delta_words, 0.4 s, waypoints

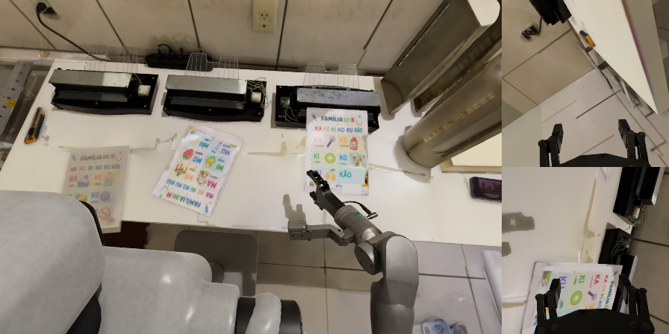R 176 638 197, -31 60 73, -24 -80 56, 72. L -793 669 120, -22 12 97, -45 87 -21, 72. Camera 762, 0 93 37, 100 0 0

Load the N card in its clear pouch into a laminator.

R right 0 tipaway 0 close 1 L right 111 down 67 near 17 tipaway 5 cw 4 tipright 13
